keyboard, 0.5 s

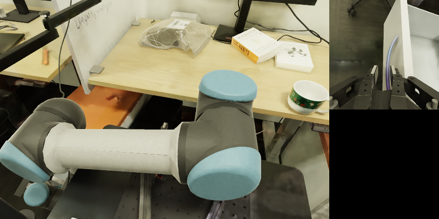R -554 948 441, -40 79 47, 34 -35 87, 24. Camera 1053, 0 71 71, 100 0 0

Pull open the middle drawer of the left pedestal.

> a4 r34 s9 q2 j3
